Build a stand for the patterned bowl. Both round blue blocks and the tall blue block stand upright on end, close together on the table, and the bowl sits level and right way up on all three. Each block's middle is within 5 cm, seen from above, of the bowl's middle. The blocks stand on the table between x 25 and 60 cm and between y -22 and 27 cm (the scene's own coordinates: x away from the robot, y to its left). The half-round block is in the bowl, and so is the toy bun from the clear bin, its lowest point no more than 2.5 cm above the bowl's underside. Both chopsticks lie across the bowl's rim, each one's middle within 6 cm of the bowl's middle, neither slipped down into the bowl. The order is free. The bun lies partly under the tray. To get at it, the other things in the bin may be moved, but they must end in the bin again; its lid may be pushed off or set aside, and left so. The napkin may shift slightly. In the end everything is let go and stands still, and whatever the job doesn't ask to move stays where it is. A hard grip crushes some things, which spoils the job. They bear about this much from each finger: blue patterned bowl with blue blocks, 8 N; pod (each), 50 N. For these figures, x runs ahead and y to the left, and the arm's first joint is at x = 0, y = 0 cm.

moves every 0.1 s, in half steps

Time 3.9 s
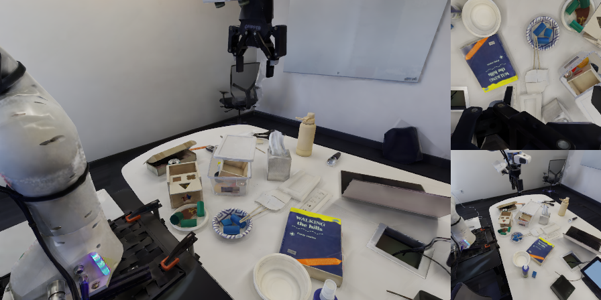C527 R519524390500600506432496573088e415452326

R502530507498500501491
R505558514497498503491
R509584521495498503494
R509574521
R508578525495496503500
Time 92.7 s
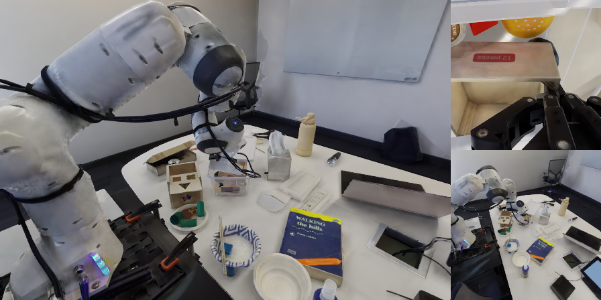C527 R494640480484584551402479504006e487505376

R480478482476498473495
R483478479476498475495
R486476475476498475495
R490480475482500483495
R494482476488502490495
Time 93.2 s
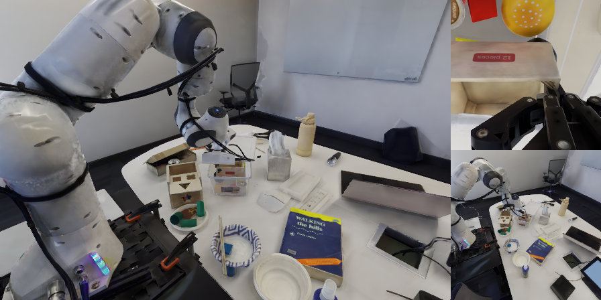C527 R490638481497591541400496501006e472495389

R500484485493500496495
R507486491495498496495
R508488500495496496495
R503488513496494499495
R502490523496492501495
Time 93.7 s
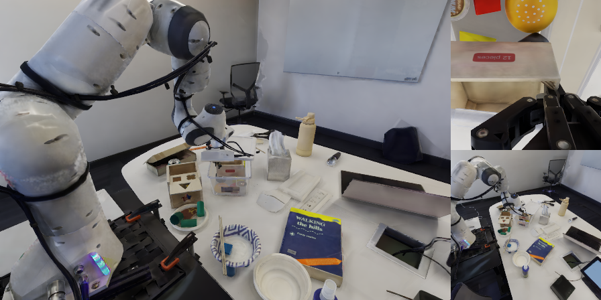C527 R490637481499592540400499500006e469494392

R501492527498492501495
R505494528497494503495
R505498526497494503495
R505502518497496503495
R505504518497496503495
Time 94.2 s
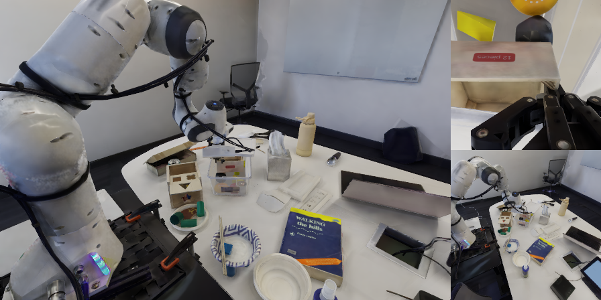C527 R490635487498592540400500496006e466494394

R504508516497496503495
R503510518495496505495
R505512514496498505495
R504512509
R503512503
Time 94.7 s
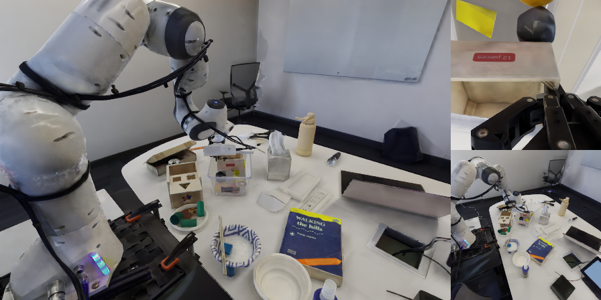C527 R490635490498592540400500494006e466495394

R504514501501500511495
R502516501506500516495
R504518501511500520495
R506518500516498523495
R508512500514496516495
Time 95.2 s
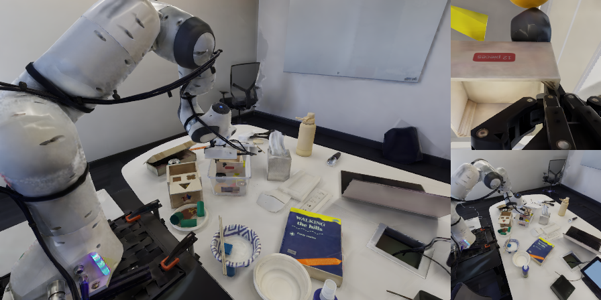C527 R490637490491590544400492495006e472498391

R510508503509496511495
R503504505507496506495
R494502507503496503495
R492502506503496503495
R495502505
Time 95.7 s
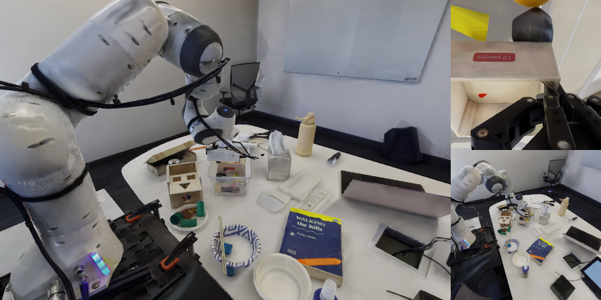C527 R491638490488588546401490494006e477500388

hold
hold
hold
hold
hold
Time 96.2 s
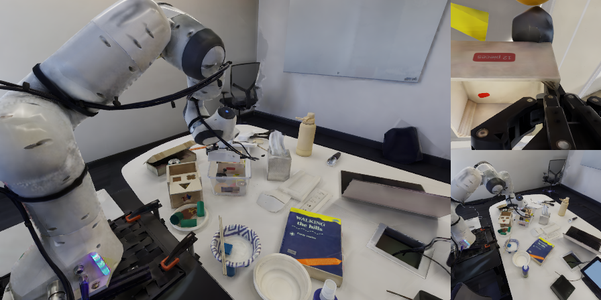C527 R491638490487587547401489493006e478501387

hold
hold
R498500499499500502514
R498500499499500502513
R499500498500500500512
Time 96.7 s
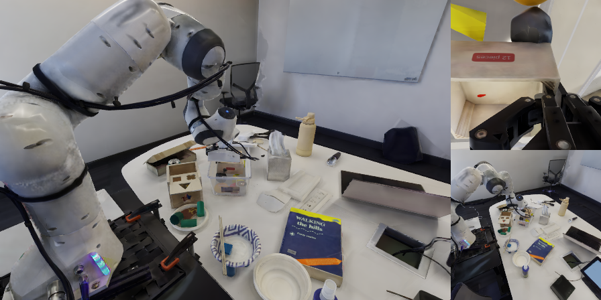C527 R491638490486587547401489492014e478502387

R502498499500500500509
hold
hold
hold
hold
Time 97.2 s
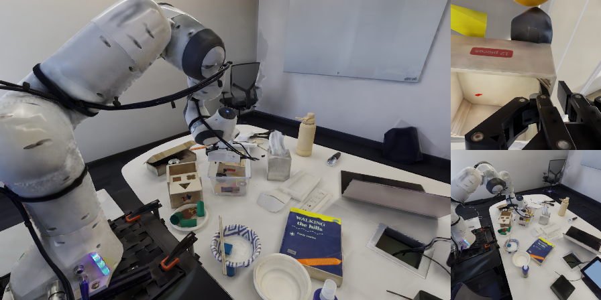C527 R491638490486587547401488493018e478502387

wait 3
R504474487
R507450473
R511442451487490494512
R514442427476480489512
R514458413461468485525
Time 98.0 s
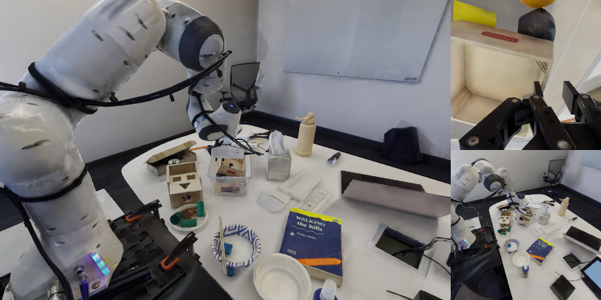C527 R494633486484589542402489486031e476496386

R515472409451462480516
R514482413447460481531
R514488421447460481521
R518492428448460486529
R523496432447460489520
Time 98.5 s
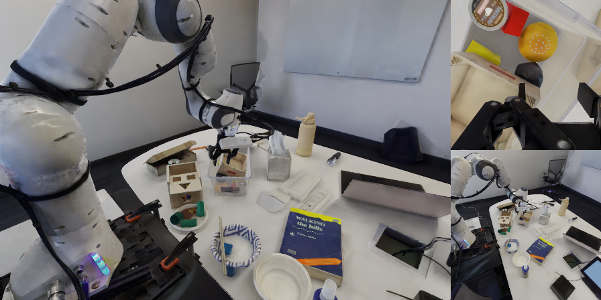C527 R496632470485599507409489459066e465488390

R521496454463474492517
R519496478479488494509
R512500495489498495500
R506504500493502494500
R505504504495502495500
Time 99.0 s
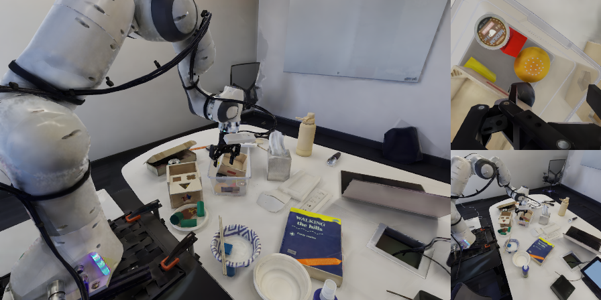C527 R498631465486599494414485452080e462488392

R503504505497504495500
R502504507
R503502505
hold
hold
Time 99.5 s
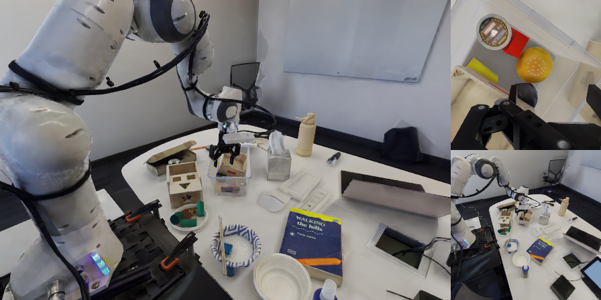C527 R498631466488599493413486453080e461489394

hold
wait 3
R498520501505506504500
R497540503510514507500
R498558506516520511500
R498570508521524514500
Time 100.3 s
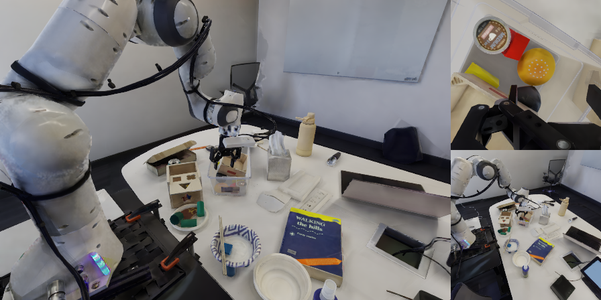C527 R498636466486599496410485459080e463491394

R498584508518518511500
R496592507514510508500
R495572511511504505500
R493574517510500503500
R495576519510500503500
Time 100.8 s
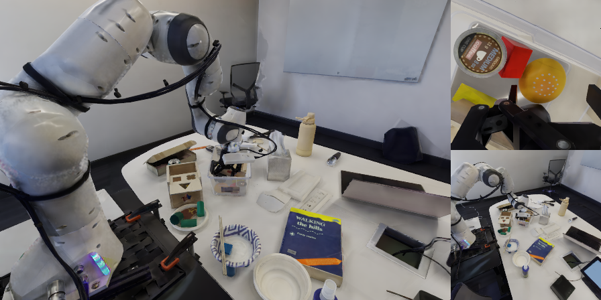C527 R498651464483599500408484464080e468500396

R499562518510498503500
R502552517510498503500
R502542517510498503500
R502536517508498502500
R502534515508498500500
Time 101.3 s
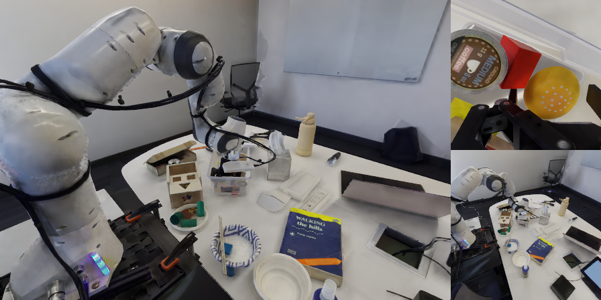C527 R497660465482598500408483465080e470508398

R500524515508498500500
R501516513508498500500
R499508512508498500500
R499502512508498502500
R499500512508498502500
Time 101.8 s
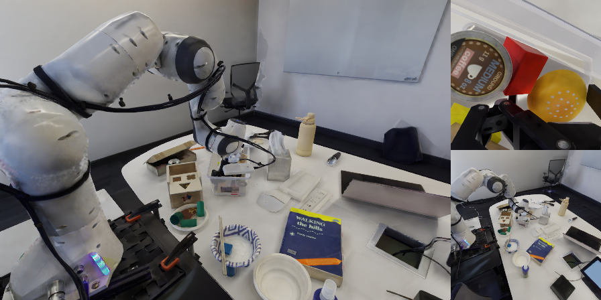C527 R498663465482598501408484465080e471510399

R499500512508498502500
R505502512508498500500
R509502511506498500500
R516502511506500500500
R518502511
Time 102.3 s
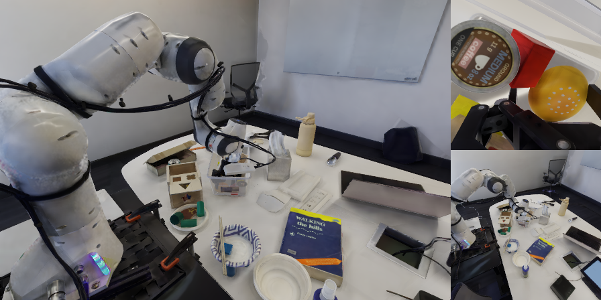C527 R498662467483598503408485463080e471511399

R520502512506502500500
R522504512
R516504509
R510504507
R507504504
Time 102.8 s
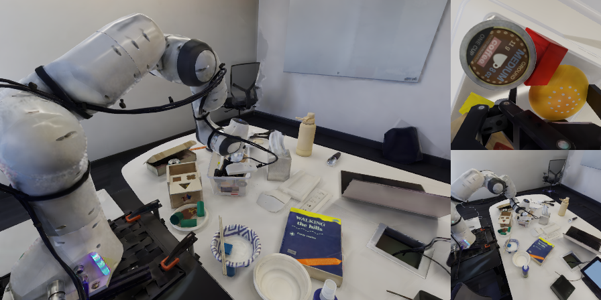C527 R501662469483598505408486463080e472512398

R503504503
R503496503
R504488501
R500488500504500495500
R494488498505500489500
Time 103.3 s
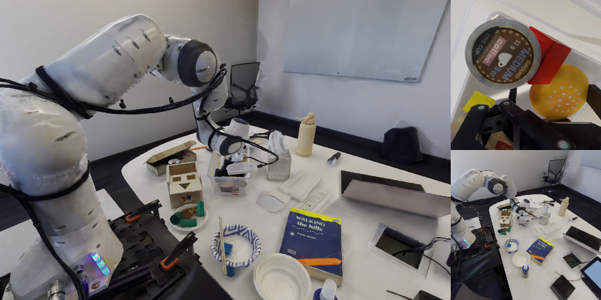C527 R502662470484598507408488463080e472512398

R489490495506502487500
R483490487504502485500
R481490484501502488500
R480492482498502491500
R483492481496502493500
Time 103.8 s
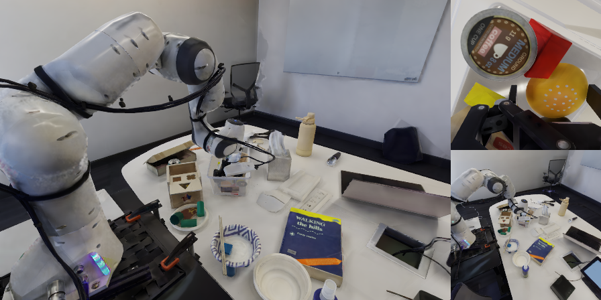C527 R501662471489599511407494463080e471511399

R489490480495502495500
R495486482495502496500
R495486482495504496500
R496484484495504496500
R495484488
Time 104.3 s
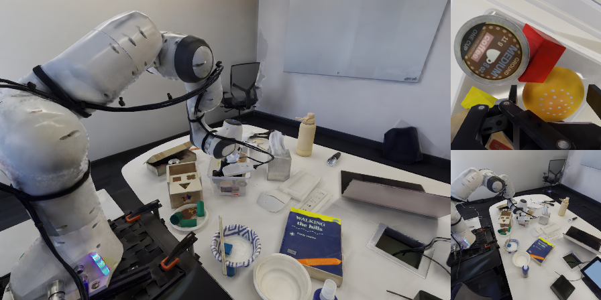C527 R501662469491599510407496464080e470510399

R494486492
R497492495
R499498496
hold
R502504501
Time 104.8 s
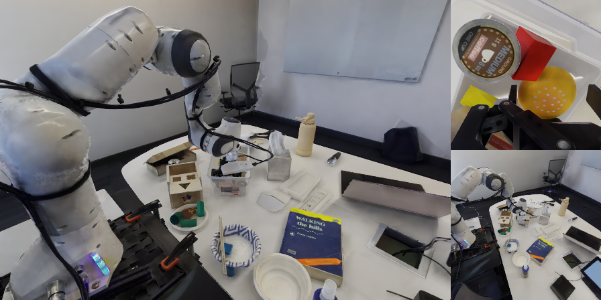C527 R500660468492599509407496464080e468507399

R501504502
R501504504
R501504504
R501504504
R501504504
R501504504
R501504504
R500506508
R499506512
R498506516
R499508520
R499508518
R500510515
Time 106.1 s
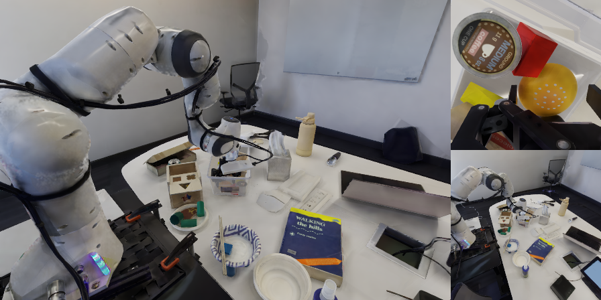C527 R500660469492599509407496464080e468507400

R499510510
R500508508
R500512508
R499516510
R500520508
R500522508
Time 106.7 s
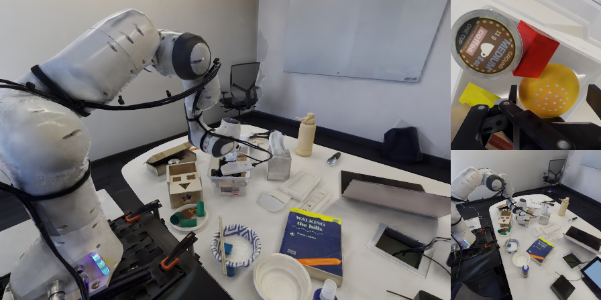C527 R500662470492599509407496464080e468509400

R500516506
R500512506
R500508506
R500506506
R500504506500500500460
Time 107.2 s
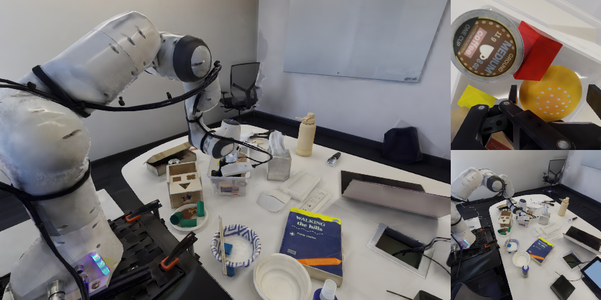C527 R500663470492599509407496464078e468510400

R500504506500500500460
R501504504500500500460
R499504504500500500460
R499504502500500500460
R499504502500500500460
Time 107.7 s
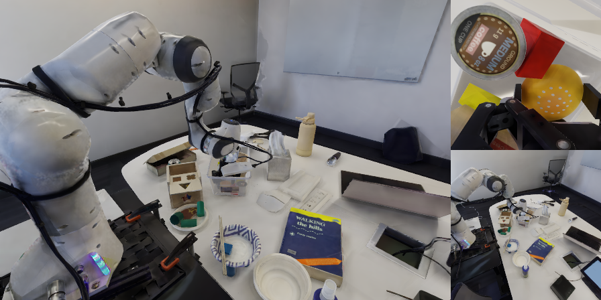C527 R500663470492599509407496464071e468510401

R498504499
R498504499
R498504499
R498504499
R498504499
R498504499
R498504499
R498504499
R498504499
R498504499
R498504499
R498504499
R498504499
R498504499
R498504499
R498504499
R498504499
R493498494499500504490
R487490486498498506490
R485478479496498505490
R483468472495498505490
R484446467491500502490
R488424461488500499490
R496384462487500494490
R502350461486500490490
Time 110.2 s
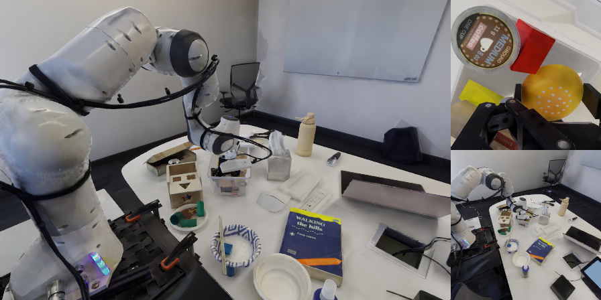C527 R499660470492599507407495464071e467507401

R505322460487500488490
R504308457489502489490
R500332432489528495490
R500362404490554499490
R501408363491572504490
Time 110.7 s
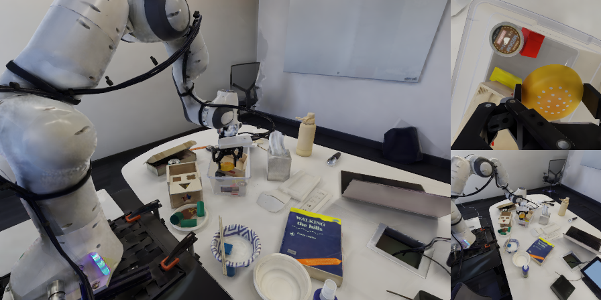C527 R503633466499600501402499478071e457488395

R500444334493580509490
R499464317495580509490
R499470315497578510490
R499468317498576508490
R498466321498574506490
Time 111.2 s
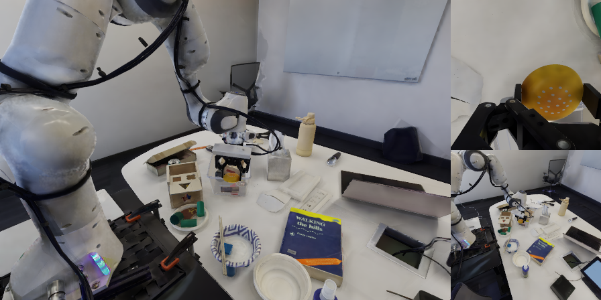C527 R507632441494600497403495522071e456479388

R497464325498572506490
R496464329501572504490
R495466331500572506490
R495470331498574506490
R495476332496578505490
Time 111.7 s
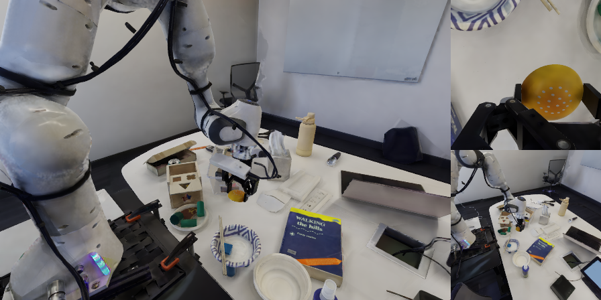C527 R511631408489599496425495566071e459473378

R493482336496580505490
R492492342495586505490
R493500345495588505490
R495508347493592504490
R497516348491594504490
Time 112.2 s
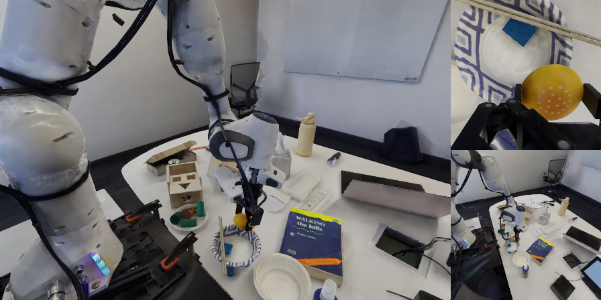C527 R514634380484599497471498596070e463472372

R491512392493566502490
R487504436498540501490
R482496476500520500490
R481490495502510499490
R482488497502506499490
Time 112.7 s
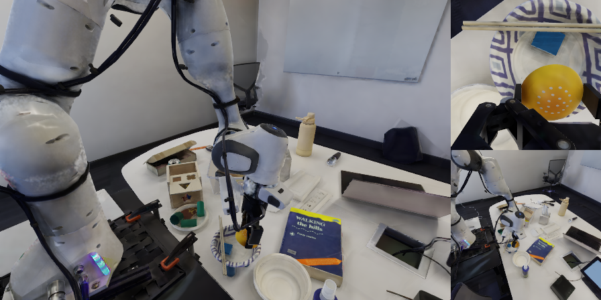C527 R515636369482598497491502600070e467473370

R482488497504506499490
R484488498
R485488500
R489488501
R494488500
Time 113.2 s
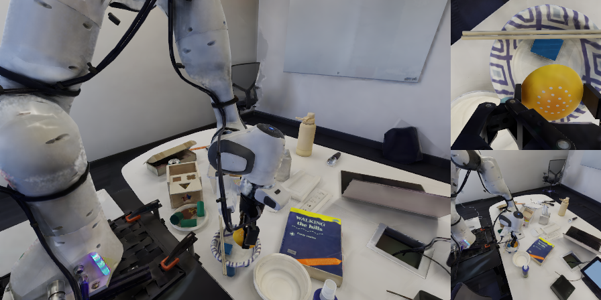C527 R513636369482598498494501600070e466472370

R498492499
R502496499
hold
R503504497
R502504499
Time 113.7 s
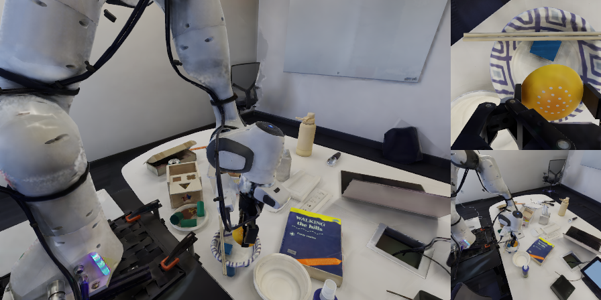C527 R512634369483598499494500600070e465471368

R502504501
R502504501
R502504501
R502504501
R502504501
R502504501
R496518499
R492530500498498499490
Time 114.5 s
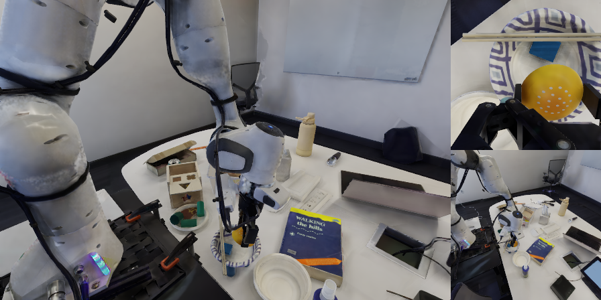C527 R512635369482598500494499600070e465471368

R492530498
R493536496
R493534496
R495534496
R497528495
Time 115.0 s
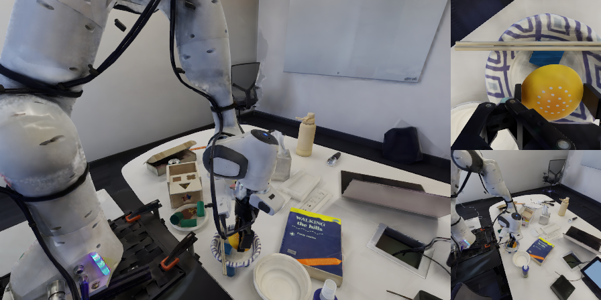C527 R509640369482598499493500600070e468474370

R501526496
R505526497
R506526500
R506526500
R506522500
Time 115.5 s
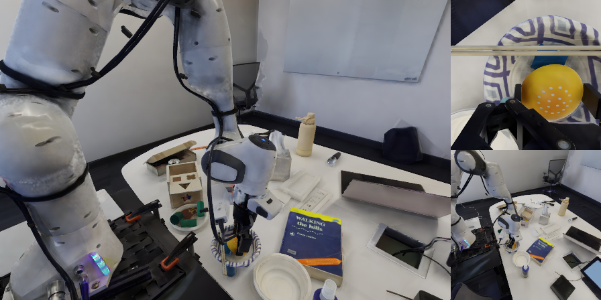C527 R508643369482598499493500600070e470476370

R506516500
R508512500
R508508500
R510508501
R509508498
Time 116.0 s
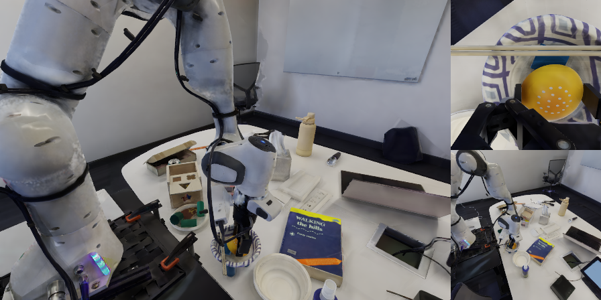C527 R508644369482598499493500600070e471477371

R506508500
R504506499
R502504499
hold
hold
